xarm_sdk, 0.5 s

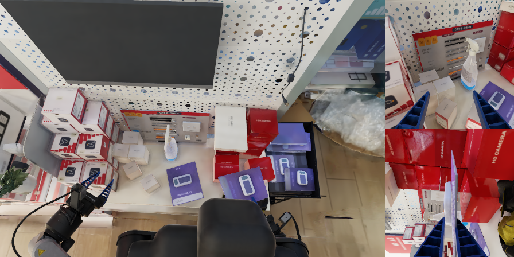R 212 -202 149, 90 42 -5, 0 -11 -99, 13. L 244 400 320, 87 -41 -26, -43 -90 1, 59. Camera 78 55 1200, 41 2 -91, 5 -100 0
right.set_servo_cartesian([212.4, -202.1, 149.1, -93.0, -5.9, -64.6])
right.set_gripper_position(106)
left.set_servo_cartesian([244.4, 400.0, 319.7, 178.4, -74.7, -23.8])
left.set_gripper_position(500)

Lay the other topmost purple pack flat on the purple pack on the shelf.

right.set_servo_cartesian([228.7, -139.4, 142.2, -92.5, -5.7, -52.3])
right.set_gripper_position(0)
left.set_servo_cartesian([244.7, 400.1, 319.9, 178.3, -74.7, -23.7])
left.set_gripper_position(506)
